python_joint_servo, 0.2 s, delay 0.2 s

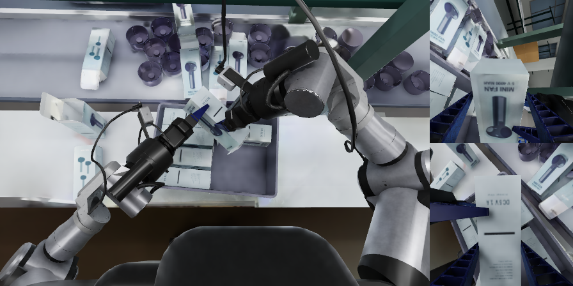R joints -64 -48 36 -101 -86 81 -83, 403 -31 252, 10 56 -82, 78 -55 -28, 61. L joints -8 38 -27 -132 16 37 -2, 417 33 243, 78 -56 -28, 6 -38 92, 85. Camera 167 11 884, 25 -3 -97, 0 -100 3
right.servo_j([-1.112, -0.830, 0.622, -1.769, -1.493, 1.413, -1.448])
right.gripper.move(0.061)
left.servo_j([-0.147, 0.660, -0.474, -2.309, 0.274, 0.649, -0.042])
left.gripper.move(0.085)

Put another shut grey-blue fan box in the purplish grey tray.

right.servo_j([-1.105, -0.843, 0.629, -1.794, -1.493, 1.426, -1.469])
right.gripper.move(0.058)
left.servo_j([-0.026, 0.775, -0.384, -2.452, 0.333, 0.683, -0.084])
left.gripper.move(0.101)
